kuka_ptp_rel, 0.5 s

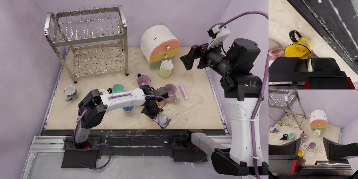R joints 0 61 88 -43 -22 -5, 301 -241 421, 89 37 -26, 39 -92 -1, 89. L joints -66 117 94 -58 19 68, 144 -88 75, -25 -27 -93, -69 72 -2, 5. Camera -114 10 858, 49 -1 -87, 0 -100 1

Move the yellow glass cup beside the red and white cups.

L: PTP_REL {A1 -0.01, A2 0.09, A3 0.06, A4 0.01, A5 -0.05, A6 -0.33}
L: GRIP(33.9)
